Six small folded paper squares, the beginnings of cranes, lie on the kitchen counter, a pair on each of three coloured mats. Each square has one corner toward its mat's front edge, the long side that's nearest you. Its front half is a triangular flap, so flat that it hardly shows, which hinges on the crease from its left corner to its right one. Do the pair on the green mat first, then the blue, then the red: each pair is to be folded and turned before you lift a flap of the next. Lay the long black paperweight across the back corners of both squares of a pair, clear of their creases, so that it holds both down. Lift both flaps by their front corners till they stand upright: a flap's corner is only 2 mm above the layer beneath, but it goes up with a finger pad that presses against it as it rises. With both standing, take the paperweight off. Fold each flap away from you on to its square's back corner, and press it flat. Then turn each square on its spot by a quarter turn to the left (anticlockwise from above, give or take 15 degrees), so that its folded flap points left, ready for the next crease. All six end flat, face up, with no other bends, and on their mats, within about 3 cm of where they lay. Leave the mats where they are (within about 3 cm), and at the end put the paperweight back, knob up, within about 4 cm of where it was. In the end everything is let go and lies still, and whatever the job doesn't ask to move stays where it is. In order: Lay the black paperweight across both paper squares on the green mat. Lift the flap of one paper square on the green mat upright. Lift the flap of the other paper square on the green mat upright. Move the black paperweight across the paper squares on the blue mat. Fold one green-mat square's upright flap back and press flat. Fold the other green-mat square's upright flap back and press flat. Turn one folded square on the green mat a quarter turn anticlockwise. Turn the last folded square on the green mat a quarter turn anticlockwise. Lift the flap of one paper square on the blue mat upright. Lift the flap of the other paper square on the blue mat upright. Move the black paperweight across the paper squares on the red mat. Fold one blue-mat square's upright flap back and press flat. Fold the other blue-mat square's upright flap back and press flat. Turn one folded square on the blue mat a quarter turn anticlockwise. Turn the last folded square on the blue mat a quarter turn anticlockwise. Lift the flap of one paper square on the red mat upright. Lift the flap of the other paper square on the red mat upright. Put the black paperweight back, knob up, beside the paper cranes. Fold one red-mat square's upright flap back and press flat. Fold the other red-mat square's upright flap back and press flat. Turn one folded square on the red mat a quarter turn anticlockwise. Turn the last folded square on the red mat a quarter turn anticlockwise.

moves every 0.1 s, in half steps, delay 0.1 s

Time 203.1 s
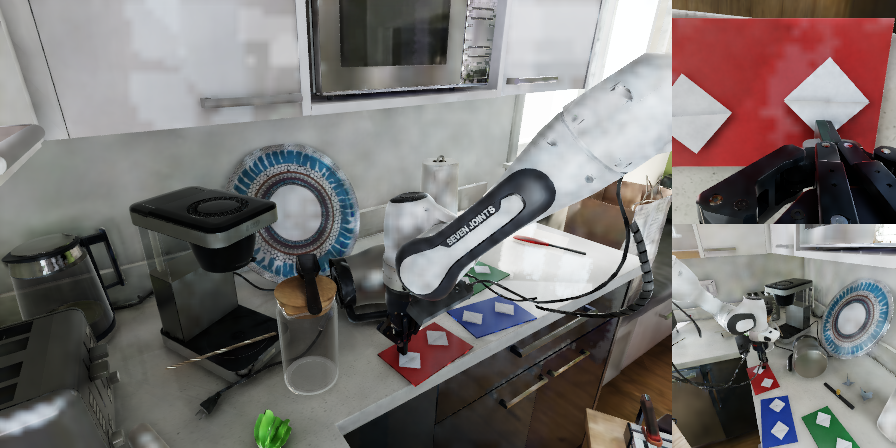C522 R532641410500600501418500443000e609513344

R501502496
R501502496
R501502496
R500482500500500498540
R499460504500500498540
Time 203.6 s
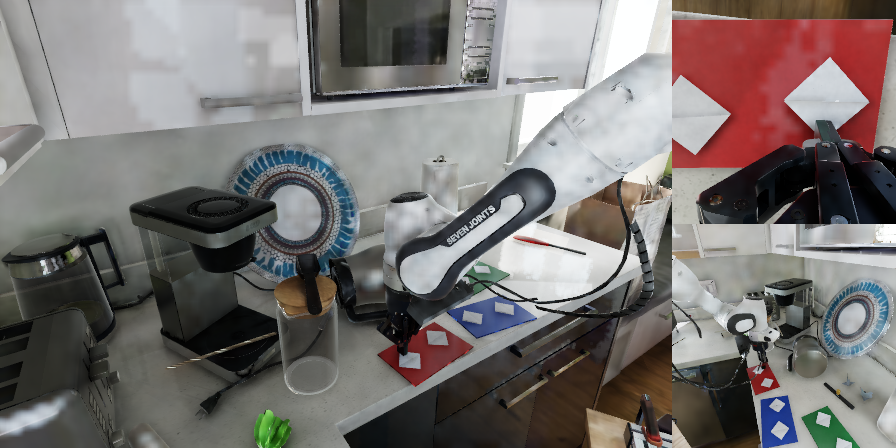C522 R532641410499600500418500443002e610513344

R502462500500512498540
R504464501500524498540
R510470494500558498540
R513476487500586498537
R517482479498604498527
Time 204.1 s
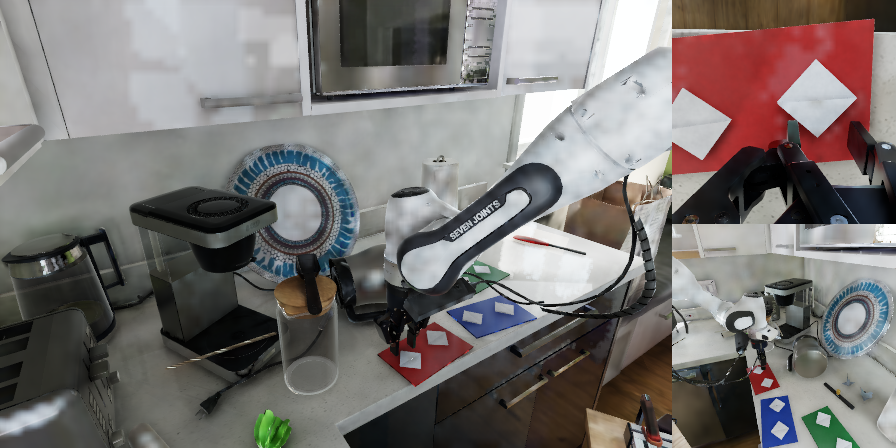C522 R533639409499600500411500455046e611512343

R520484476498614498518
R517498479500596498509
R514512485500576498500
R508518493502546500500
R500520502502528500500
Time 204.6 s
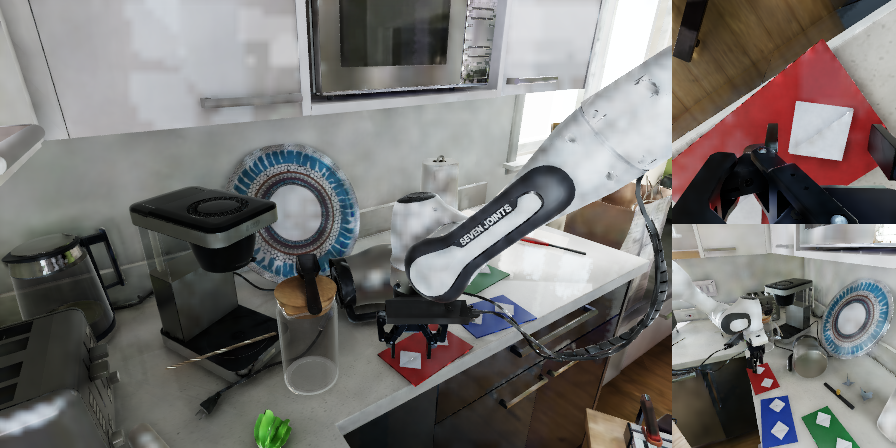C522 R536641404501600499400501509068e613511341

R494510507502516500500
R489502512502510500500
R487496513504508501500
R486494515504508501500
R487494513504508501500
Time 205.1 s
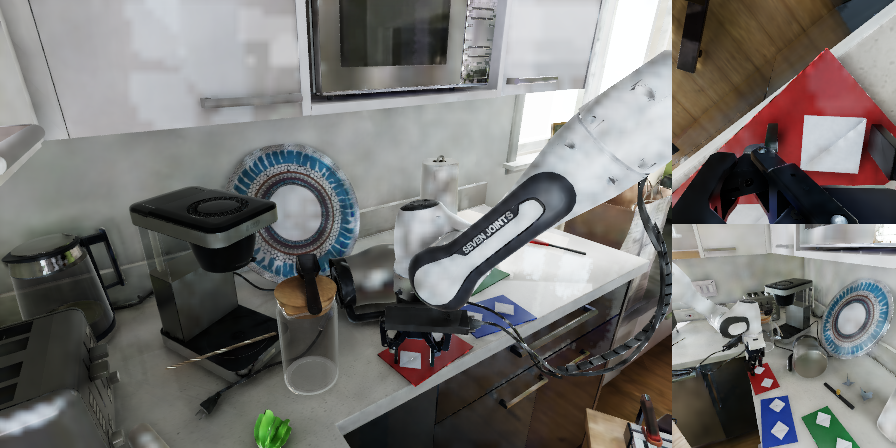C522 R537643403501600499401501516068e613511341

R489494514504506501500
R489496512
R491496512
R494496511
R496498509
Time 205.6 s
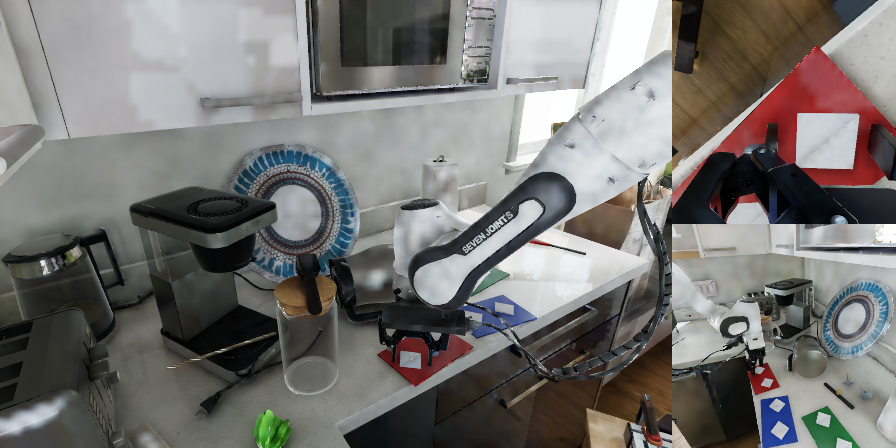C522 R536643403500600500402500519068e613511342

R498500508
hold
hold
hold
hold
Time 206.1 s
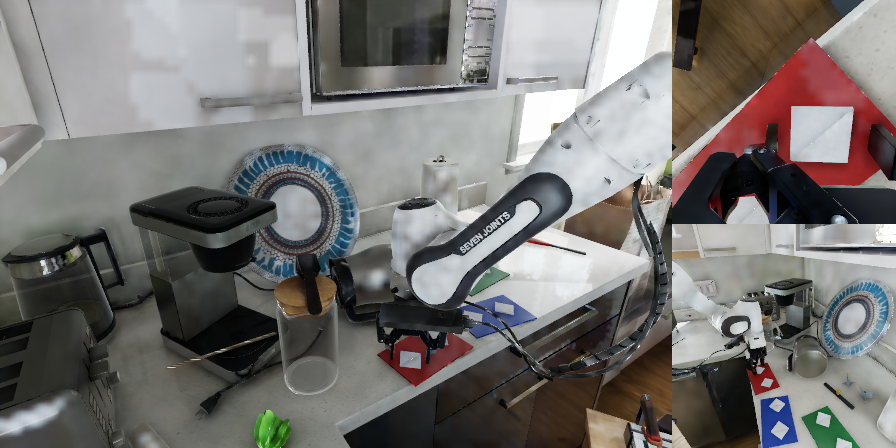C522 R535643405500600501402500519068e612512342

hold
R501498496
R501498496
R501498496
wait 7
R502498500500500500474
R502498500500500500474
R502498500500500500478
R502498500500500500488
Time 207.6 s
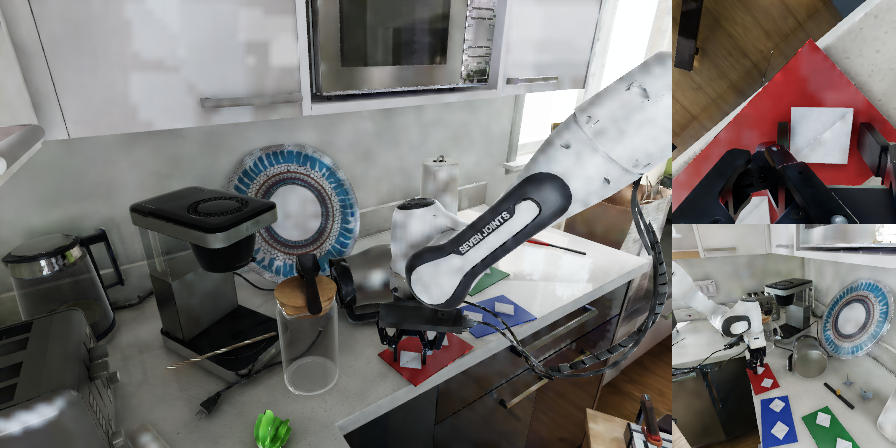C522 R535643405500600500402500518050e612512342

R504502499
R502502498
R502492498
R502482498
R502478498500470500500
R500476500500438502500
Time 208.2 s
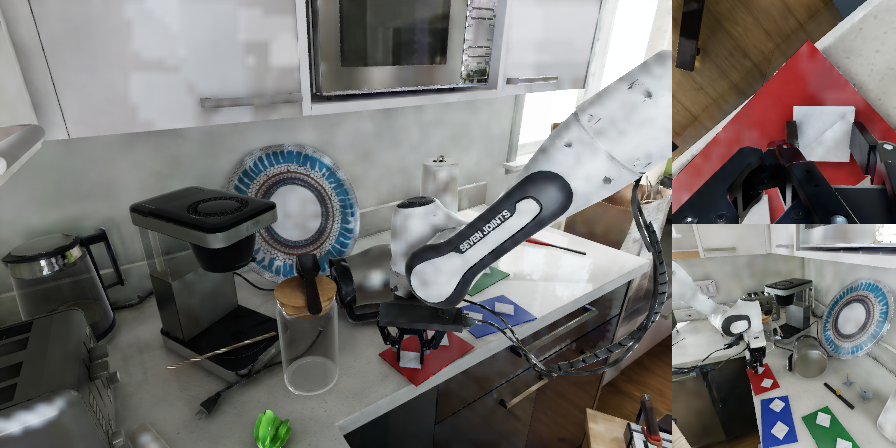C522 R536642404501600500402501517043e612511342

R498480502500396502500
R498488502500370502500
R498494502500354502500
R498498502498346502500
R498502502498346502500
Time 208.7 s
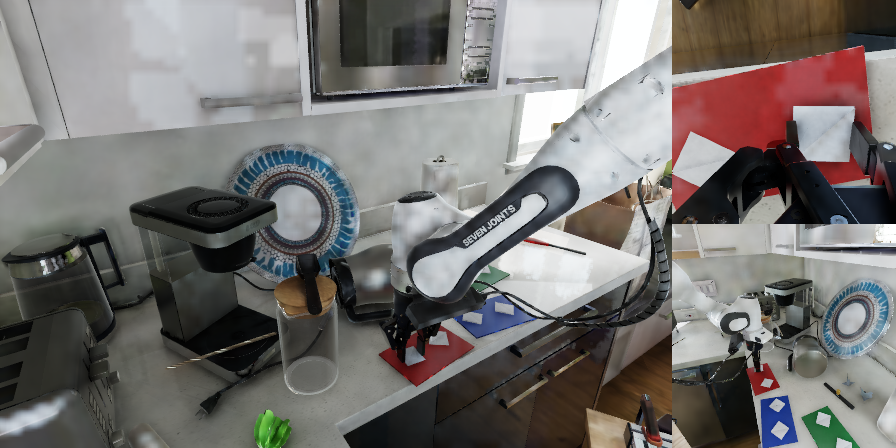C522 R536640404501600500412501453043e614511341

R496506501498348502500
R496512501500372502500
R494520501500398502500
R494520501500436502500
R494518501499464504500
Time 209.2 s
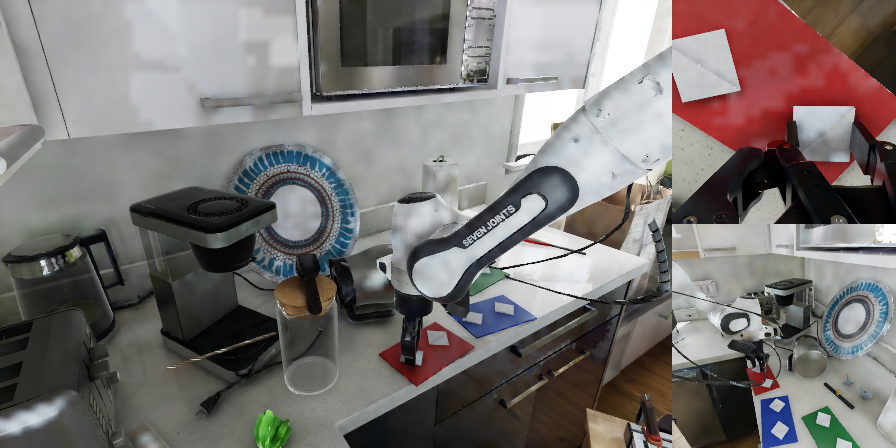C522 R537640405502600500472501404043e613511341

R492514500499480504500
R491510502501488504500
R491508502501492504500
R491508502501494504500
R491508502501496504500
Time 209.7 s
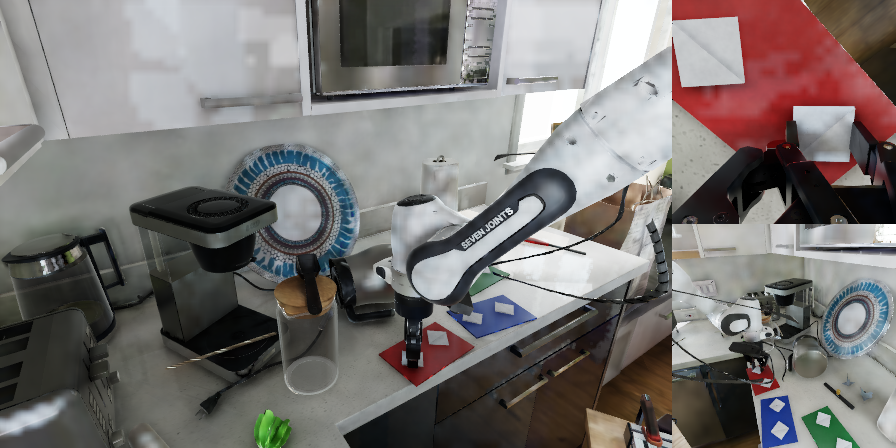C522 R537641404502600500483500402043e613511341

R492506500
R494504499
R496502499
hold
hold
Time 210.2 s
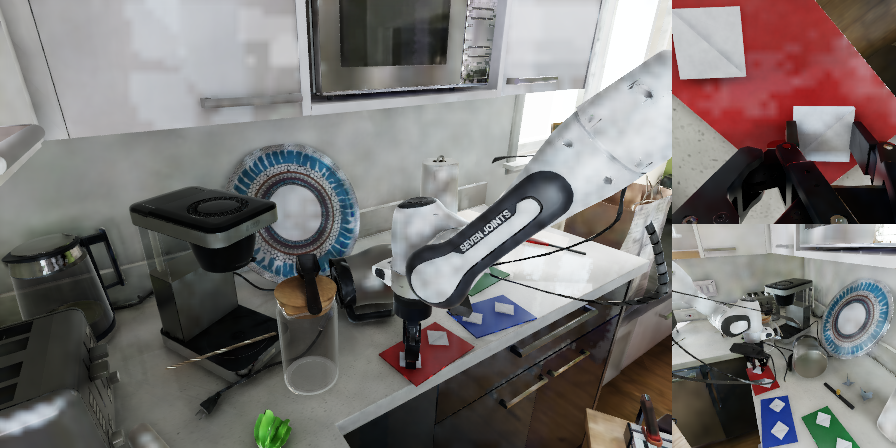C522 R536642405501600500484500401043e612511342

hold
hold
R500498498500500500526
R500498498500500500526
R500490498500500500523
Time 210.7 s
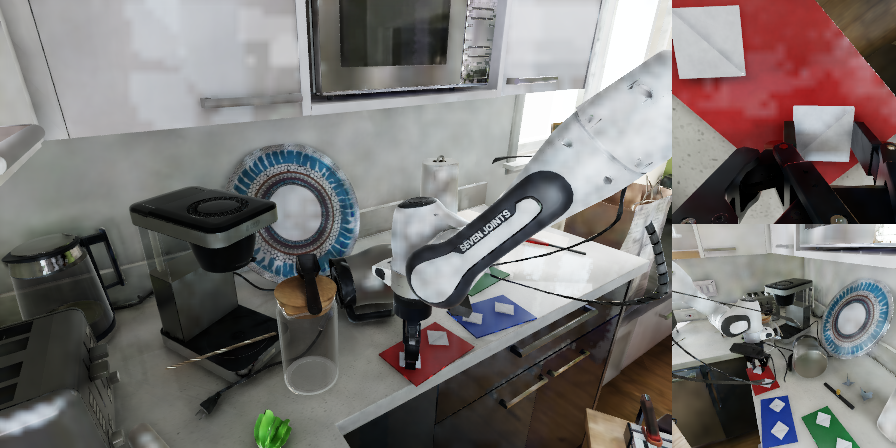C522 R536642405500600500484500401051e612511342

R500480498500500500513
R505480503500512500500
R511480506500522500500
R524484520500554500500
R540486531498582500500
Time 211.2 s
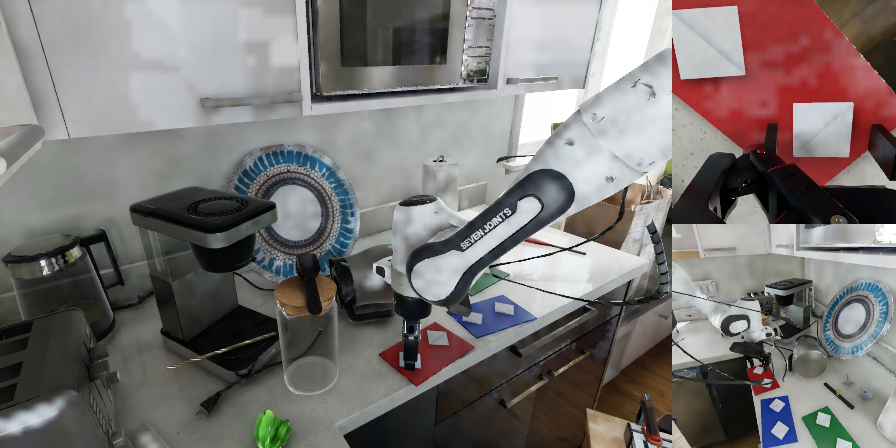C522 R536641405500600500479500402069e613511342

R556490543498608498500
R565490547498626498500
R569490548498636498500
R570490546498640498500
R568490544498636498500
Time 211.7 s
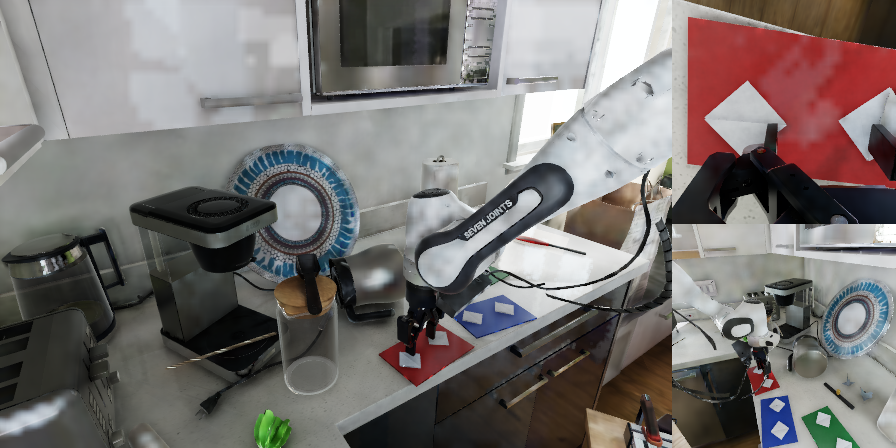C522 R544641414499600500422499438069e614511343

R565490541498630498500
R555496530498606498500
R545502520498586498500
R529508508498554498500
R518512502498532498500
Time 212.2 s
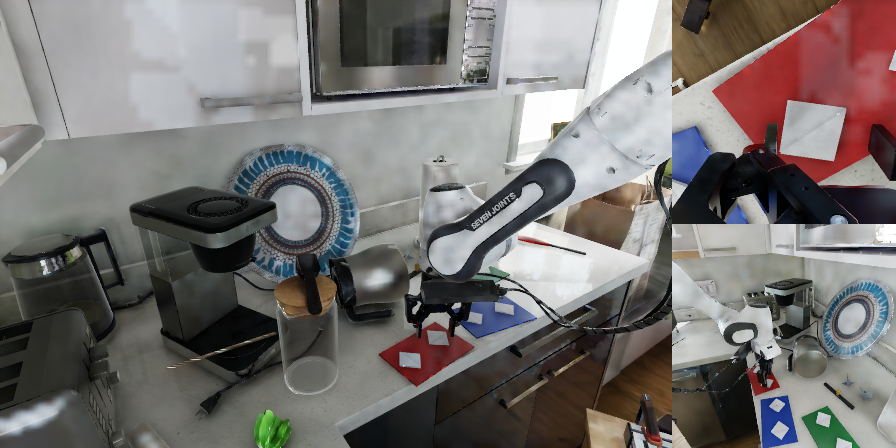C522 R553641421499600500400499501069e616511344

R510510500500518498500
R508506502500512498500
R508504502500510498500
R505502503500508498500
R505502503500506498500
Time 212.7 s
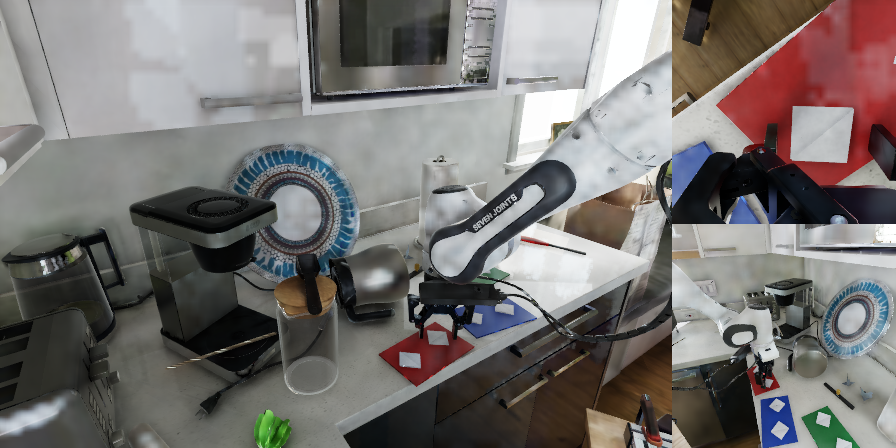C522 R554642421499600500400500509069e616511344

R505502503500506498500
R505502503
R505502503
R505502503
R504502501
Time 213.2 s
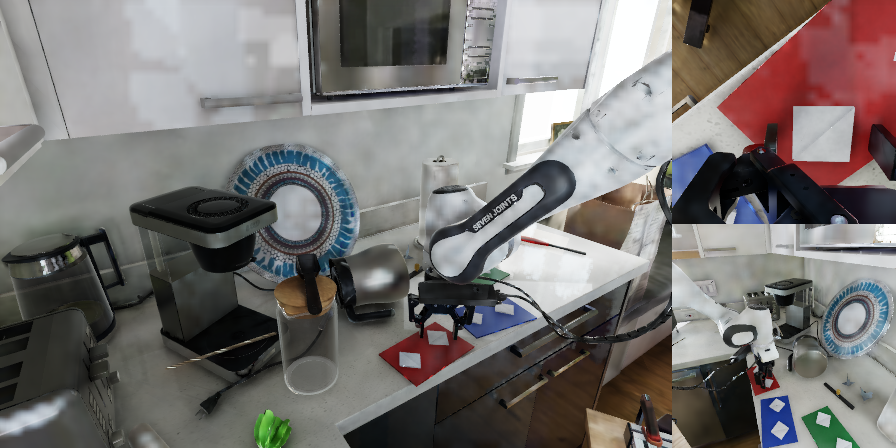C522 R554642421500600500401500512069e616511344

hold
hold
hold
hold
hold
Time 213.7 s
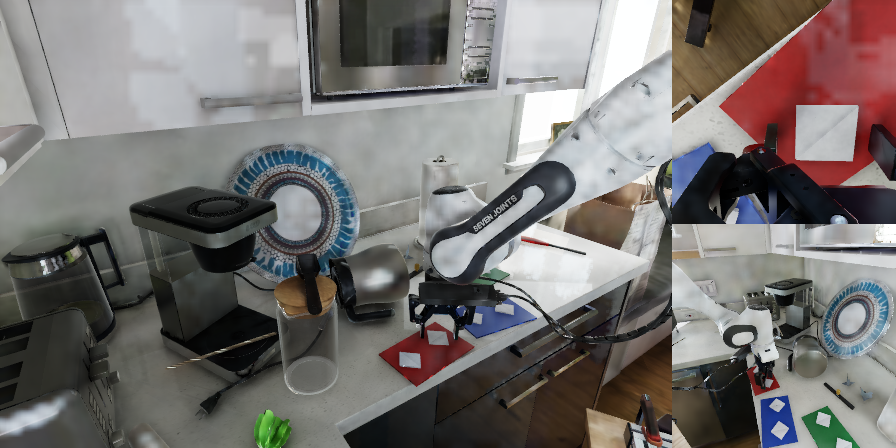C522 R555643421500600500401500512069e616511345

R500498500500500500473
R500498500500500500473
R500498500500500500477
R500500500500500500487
R500500498
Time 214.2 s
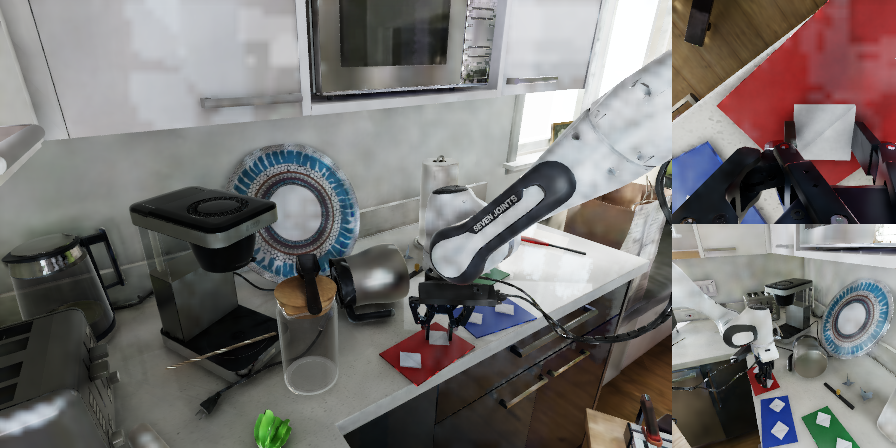C522 R555642422500600500401500512044e616511344

hold
R502490498
R502482498
R502478498498470500500
R500474498498440500500
R500474498498402500500
R498478500498376500500
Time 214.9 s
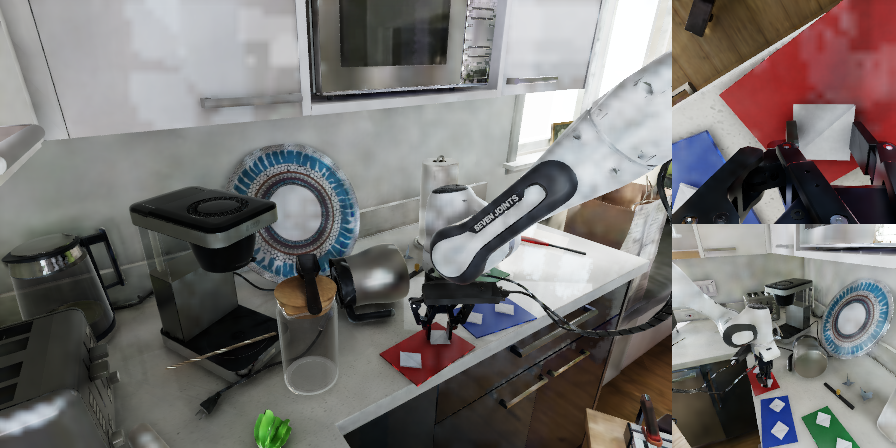C522 R555642422500600501400500496043e616511344

R498482500498358500500
R498486500498352500500
R496490499498352500500
R494494499498354500500
R494502499498378500500
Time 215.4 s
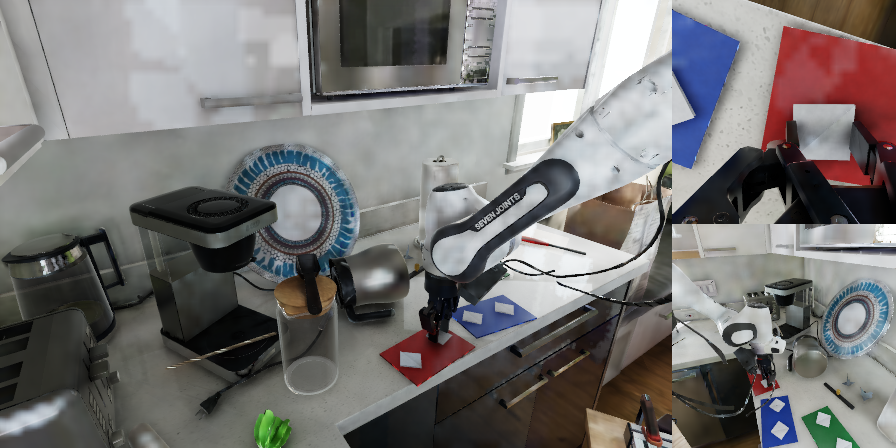C522 R555641422500600501437501422043e617511344

R494508499498402500500
R495508497498438502500
R494506499498464502500
R492502498498480502500
R492500500500488502500
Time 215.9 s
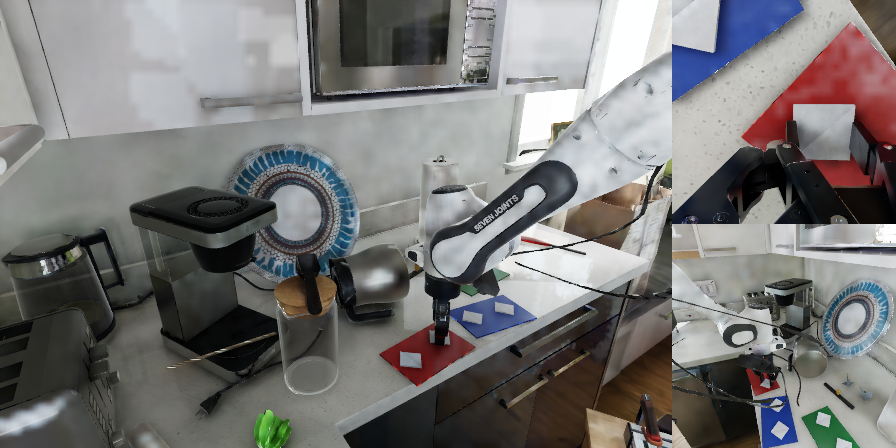C522 R555642422501600500480501402043e616511344

R492498500499492504500
R492498500499494504500
R492498500
R492498500
R492498500
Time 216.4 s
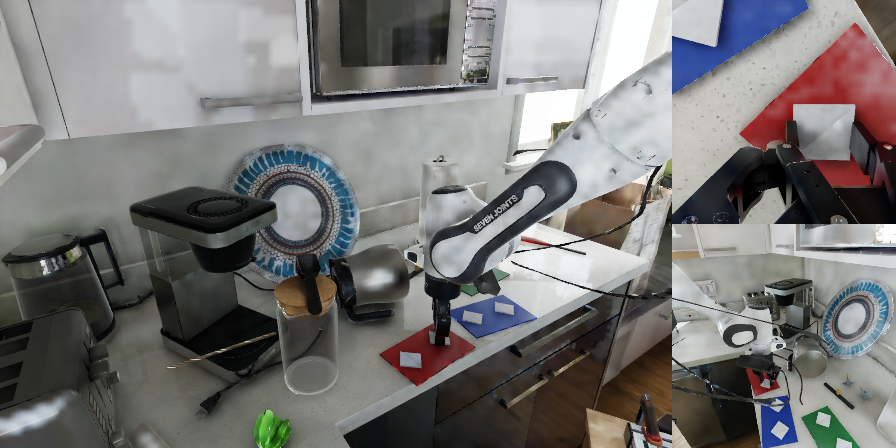C522 R555642422501600500484500401043e616511344

R493498503
R497498503
hold
hold
hold
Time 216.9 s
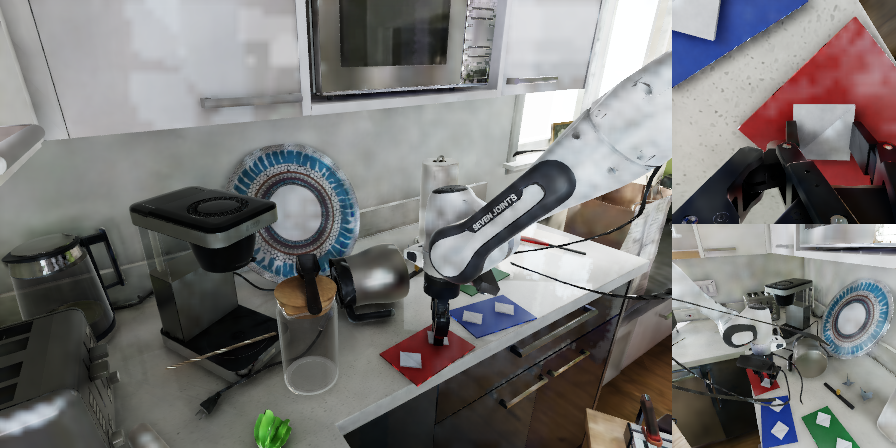C522 R554642422500600500484500401043e616511344

hold
hold
hold
R498498500500500498526
R500498500500500498526
R500482500500500498523
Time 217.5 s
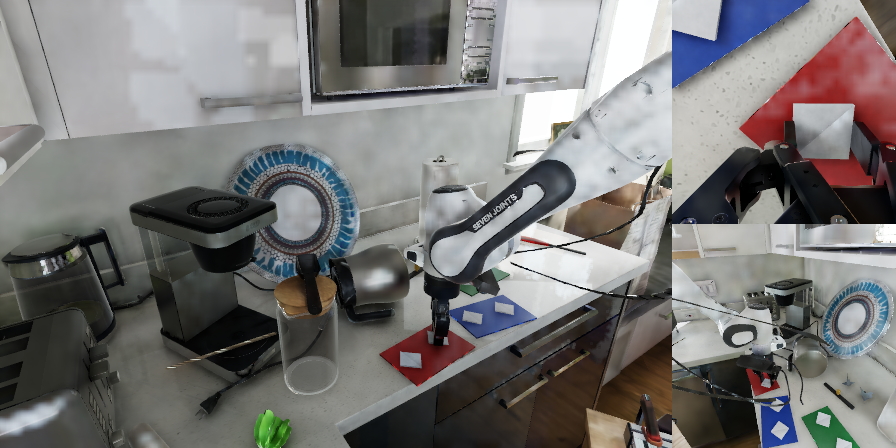C522 R554642422500600500484500401050e616511344

R502468500500500498514
R510430484
R522398466
R540372431
R556360404
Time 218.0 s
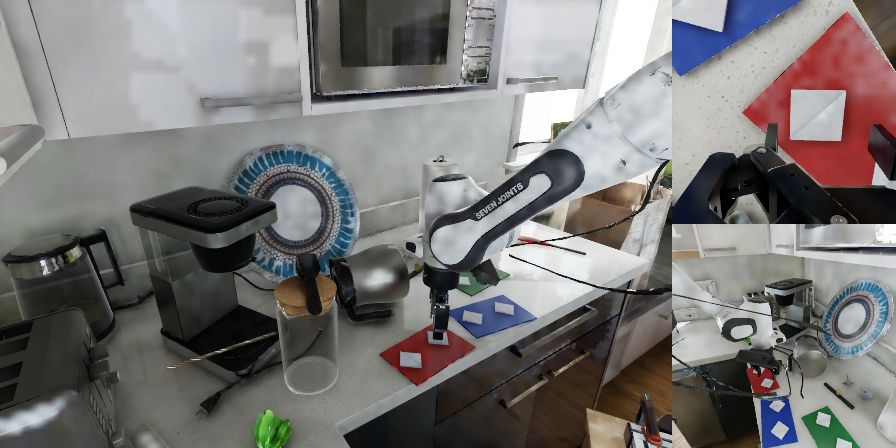C522 R553634421499600500485500401069e620510341

R561382401
R559414407
R549454433
R538484457501504494500
R528502473501504494500
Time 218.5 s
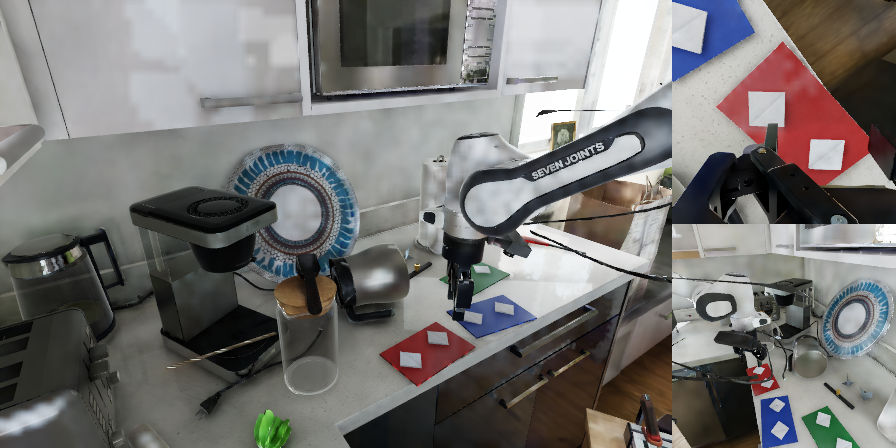C522 R559615409497600499486499401069e636508326

R522508484501504494500
R519508488501504494500
R519506490501504494500
R516502491501504494500
R512500492
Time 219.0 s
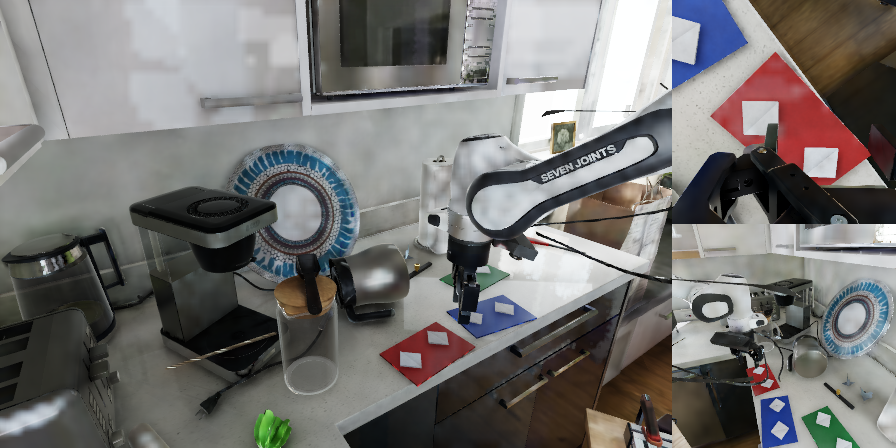C522 R561616407499600499485499401069e638508324

R507496495
R504496499
hold
hold
hold
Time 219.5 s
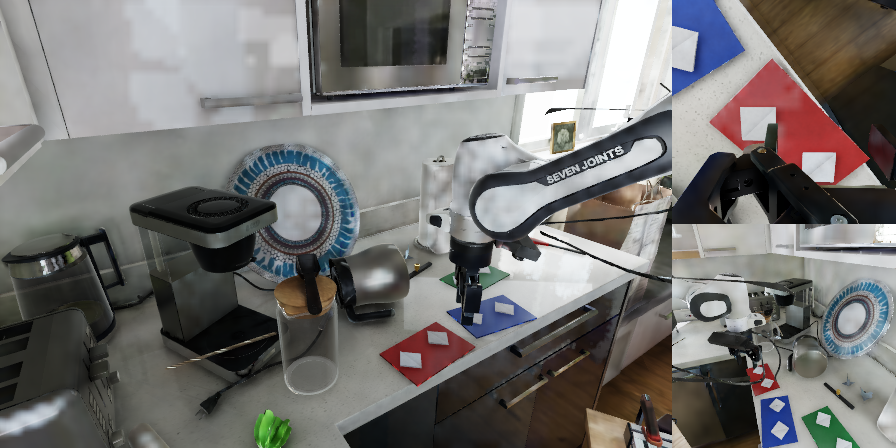C522 R562615406500600500484500401069e639508323

hold
hold
hold
hold
hold
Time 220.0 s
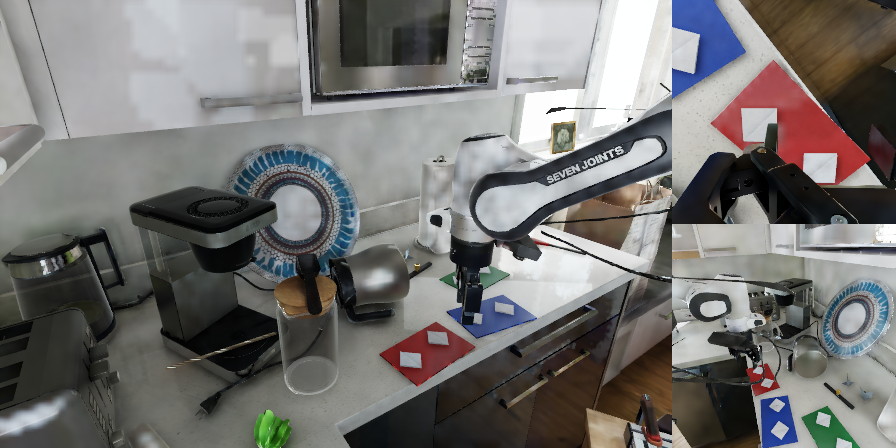C522 R562615406500600500484500401069e639508323

hold
hold
hold
hold
hold
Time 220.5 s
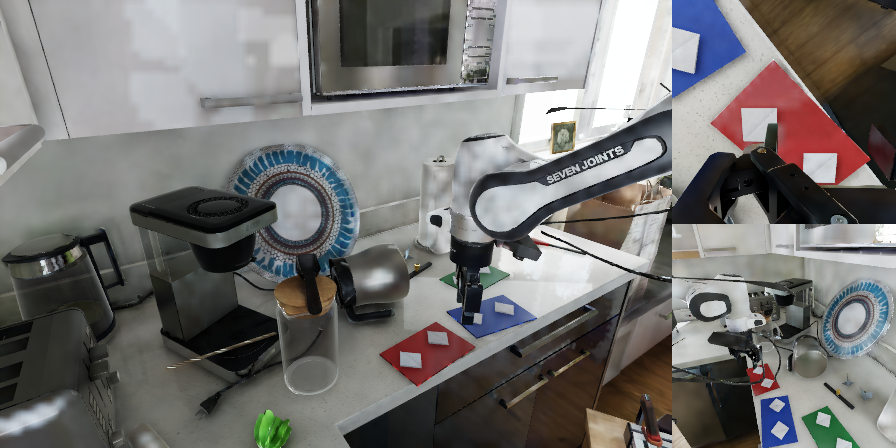C522 R562615406500600500484500401069e638508323

hold
hold
hold
hold
hold
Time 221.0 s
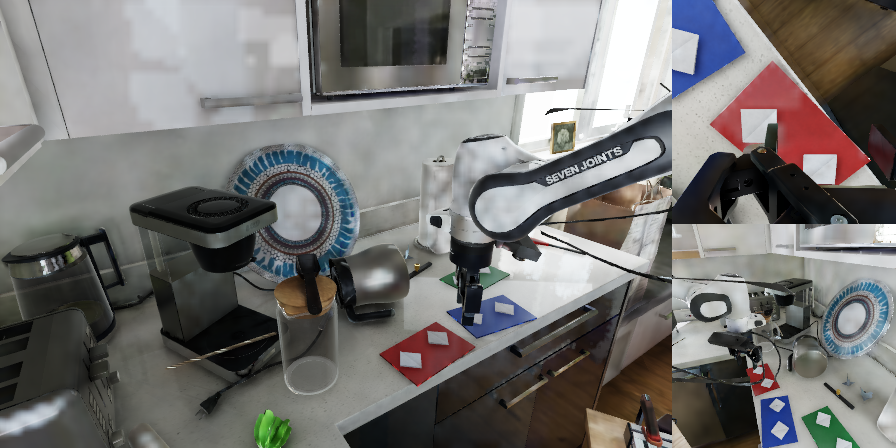C522 R562616406500600500484500401069e638508323

done
